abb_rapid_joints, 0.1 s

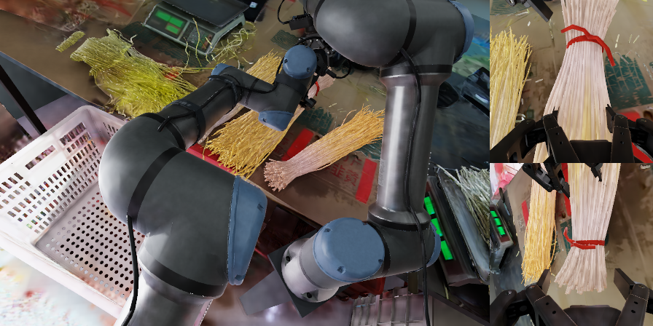R joints -107 -136 -52 -119 79 -118, 539 -677 145, -61 -2 -79, 77 23 -60, 87. L joints -143 -152 -47 -36 87 12, 475 -554 86, 31 -49 -82, -90 -42 -9, 59. Camera 9 1 690, 42 -38 -83, -46 -87 17
T_ROB_R: MoveAbsJ [-107.1,-135.9,-51.6,-118.7,78.6,-118.3], vmax, fine, tool0;
T_ROB_R: g_MoveTo 86.7;
T_ROB_L: MoveAbsJ [-142.8,-151.7,-46.8,-36.4,87.4,12.2], vmax, fine, tool0;
T_ROB_L: g_MoveTo 59.0;

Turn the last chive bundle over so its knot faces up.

T_ROB_R: MoveAbsJ [-107.9,-134.8,-52.1,-116.7,80.5,-116.8], vmax, fine, tool0;
T_ROB_R: g_MoveTo 87.3;
T_ROB_L: MoveAbsJ [-141.1,-151.6,-46.7,-37.3,81.4,10.8], vmax, fine, tool0;
T_ROB_L: g_MoveTo 19.8;
